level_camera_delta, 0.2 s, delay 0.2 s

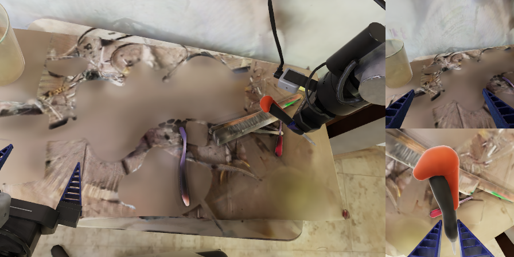R 397 591 237, -4 100 2, 58 1 81, 24. L -123 491 96, 21 28 94, 97 2 -22, 103. Camera 694, 23 92 31, 97 -24 0

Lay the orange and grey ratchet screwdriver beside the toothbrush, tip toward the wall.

R472500487499465498476
